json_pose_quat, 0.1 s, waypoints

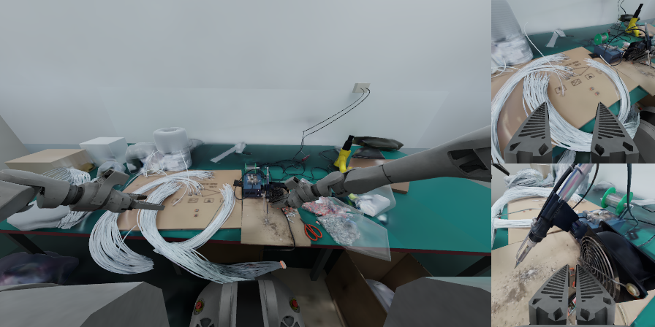R 433 -149 35, 40 59 -70, 86 -51 6, 16. L 333 420 144, 61 -36 -71, -50 -87 0, 119. Base. Camera -129 24 586, 88 -2 -47, -2 -100 1
{"right": {"position": [0.433, -0.149, 0.035], "rotation": [0.167, -0.797, -0.466, -0.347], "gripper": 0.016}, "left": {"position": [0.333, 0.420, 0.144], "rotation": [0.101, 0.893, -0.238, 0.370], "gripper": 0.119}, "base": [0.000, 0.000, 0.000]}

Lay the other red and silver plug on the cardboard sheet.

{"right": {"position": [0.433, -0.150, 0.034], "rotation": [0.166, -0.797, -0.465, -0.347]}, "left": {"position": [0.333, 0.419, 0.144], "rotation": [0.096, 0.893, -0.236, 0.371]}}
